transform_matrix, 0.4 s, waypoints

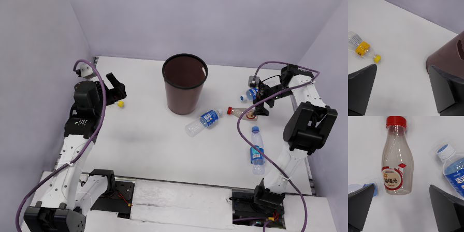R 419 -315 106, 15 56 -82, 97 -25 1, 86. L 323 307 275, 95 6 -30, 17 -91 37, 86. Camera -142 38 900, 51 3 -86, 9 -100 2
right matrix: 0.196 0.969 0.152 0.419 0.792 -0.248 0.557 -0.315 0.578 0.011 -0.816 0.106; gripper: 0.086
left matrix: 0.247 0.174 0.953 0.323 0.403 -0.913 0.062 0.307 0.881 0.369 -0.296 0.275; gripper: 0.086

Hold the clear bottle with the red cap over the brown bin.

right matrix: 0.187 0.974 0.129 0.416 0.772 -0.227 0.594 -0.303 0.608 -0.012 -0.794 0.107
